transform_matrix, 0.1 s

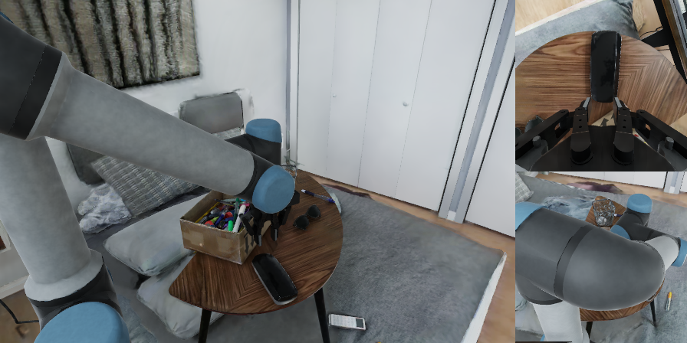R 435 -6 109, -1 2 -100, -88 47 2, 35. Camera -48 -365 599, 71 55 -45, 59 -81 -6
matrix: -0.468 -0.884 -0.013 0.435 -0.884 0.468 0.021 -0.006 -0.012 0.021 -1.000 0.109; gripper: 0.035

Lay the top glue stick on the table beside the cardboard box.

matrix: -0.418 -0.906 -0.063 0.476 -0.908 0.414 0.070 0.103 -0.037 0.087 -0.996 0.177
